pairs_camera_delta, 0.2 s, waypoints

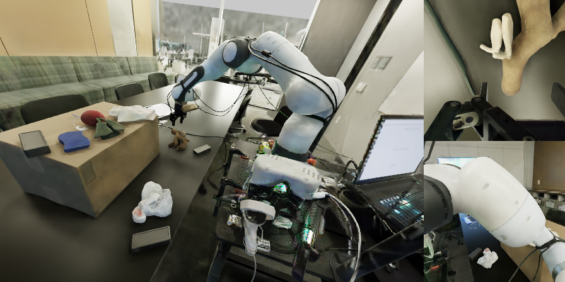R -255 -126 1112, -26 80 53, -56 32 -76, 75. Camera 627, 15 -84 -52

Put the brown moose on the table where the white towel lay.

position x=-8 y=+3 z=+5 rotation rx=+2.8 ry=+0.0 rz=-0.2 grip=+1
